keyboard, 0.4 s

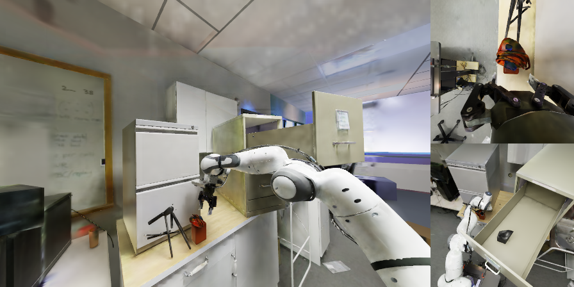R -76 402 779, -20 96 -19, -65 1 76, 83. Camera 540, 0 -2 100, 100 3 0

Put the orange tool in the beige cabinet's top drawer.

> a10 f38 s9
